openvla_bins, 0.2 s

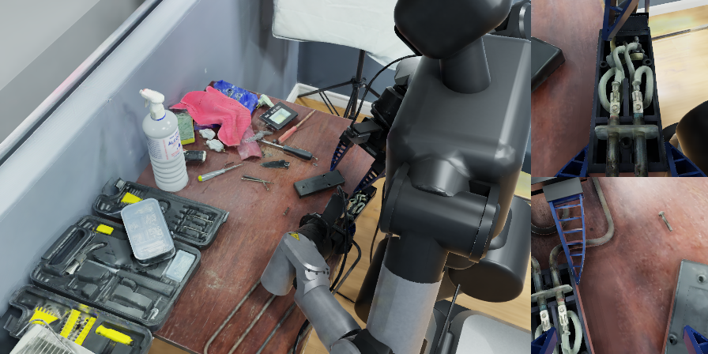R 197 1 1349, -53 79 31, -60 -61 52, 81. L 185 109 1333, 52 -23 82, 80 46 -38, 45. Camera 1131, 0 -63 -77

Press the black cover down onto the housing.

121 120 140 128 139 144 204 128 128 128 128 128 128 75
